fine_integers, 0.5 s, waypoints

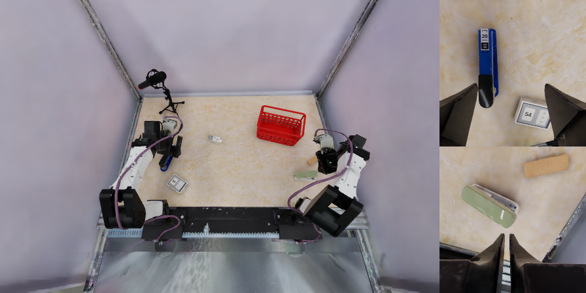R 192 -412 126, 39 13 -91, 34 -94 1, 7. L 294 283 131, 53 -19 -83, -31 -95 2, 87. Camera -159 18 973, 49 3 -87, 0 -100 -3
19151,-41209,12571,-29679,-5285,-6380,696,29409,28350,13113,28651,-4540,8780,8707

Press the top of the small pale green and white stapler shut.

19642,-40360,9676,-29657,-5257,-6325,760,32319,23109,12576,28587,-4599,8917,8810
